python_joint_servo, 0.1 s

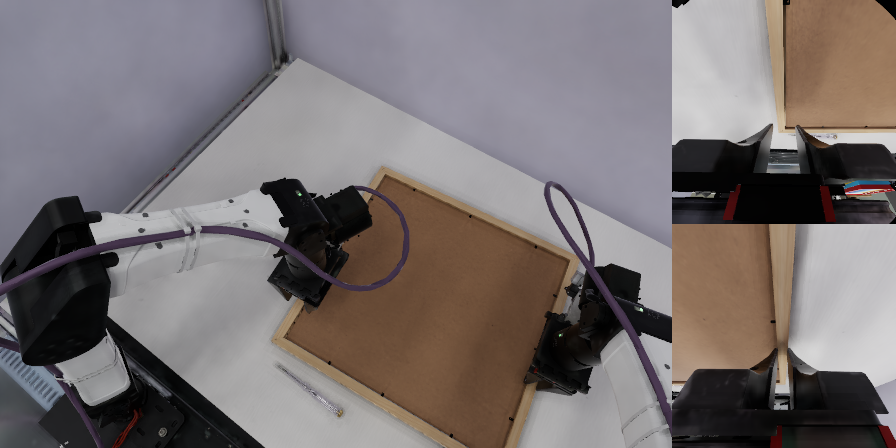R joints 11 127 101 -60 1 7, 398 -221 25, 5 0 -100, 7 -100 1, 15. L joints -25 105 77 -59 -1 -29, 283 163 63, 5 0 -100, 7 -100 0, 39. Camera 137 -6 756, 37 26 -89, 57 -82 0
right.servo_j([0.190, 2.224, 1.767, -1.053, 0.018, 0.131])
right.gripper.move(0.015)
left.servo_j([-0.436, 1.837, 1.345, -1.028, -0.026, -0.506])
left.gripper.move(0.039)

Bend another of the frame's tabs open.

right.servo_j([0.189, 2.263, 1.734, -1.031, 0.022, 0.136])
right.gripper.move(0.000)
left.servo_j([-0.401, 1.907, 1.466, -1.076, -0.028, -0.472])
left.gripper.move(0.040)
